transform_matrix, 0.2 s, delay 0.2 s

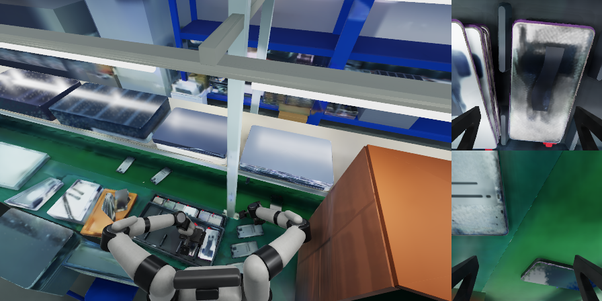R 414 -273 60, 3 -29 -96, 99 10 0, 89. L 281 117 98, -1 -3 -100, 30 95 -3, 88. Camera -104 -43 1264, 67 -3 -74, -4 -100 0
right matrix: -0.096 0.995 0.031 0.414 0.953 0.101 -0.287 -0.273 -0.289 0.002 -0.957 0.060; gripper: 0.089
left matrix: -0.955 0.296 -0.013 0.281 0.297 0.955 -0.028 0.117 0.004 -0.030 -1.000 0.098; gripper: 0.088

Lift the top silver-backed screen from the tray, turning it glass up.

right matrix: -0.096 0.995 0.030 0.414 0.953 0.101 -0.287 -0.273 -0.288 0.001 -0.958 0.060; gripper: 0.090
left matrix: -0.934 0.357 -0.009 0.281 0.357 0.934 -0.007 0.132 0.006 -0.010 -1.000 0.092; gripper: 0.090
